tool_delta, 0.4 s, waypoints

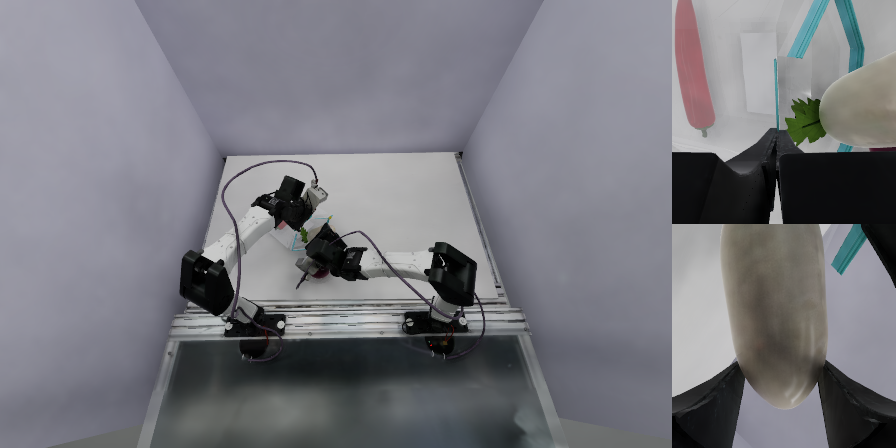R -40 793 427, -31 56 77, -59 -75 31, 51. L -139 803 467, 27 86 42, 71 12 -69, 1. Camera 951, -2 87 50, 100 2 0

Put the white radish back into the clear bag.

R504511508496502512486 L499501499499499500499
